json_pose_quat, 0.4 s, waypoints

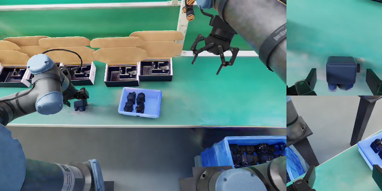R 388 -268 263, -59 40 -70, 56 83 -1, 87. L 391 285 45, 0 0 -100, 19 -98 0, 77. Camera 39 -61 772, 45 3 -89, -4 -100 -6
{"right": {"position": [0.388, -0.268, 0.263], "rotation": [0.369, -0.273, -0.882, -0.111], "gripper": 0.087}, "left": {"position": [0.391, 0.285, 0.045], "rotation": [0.001, 0.996, 0.094, -0.001], "gripper": 0.077}}

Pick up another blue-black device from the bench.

{"right": {"position": [0.389, -0.268, 0.264], "rotation": [0.368, -0.272, -0.882, -0.110], "gripper": 0.088}, "left": {"position": [0.391, 0.285, 0.027], "rotation": [0.002, 0.996, 0.095, -0.001], "gripper": 0.076}}
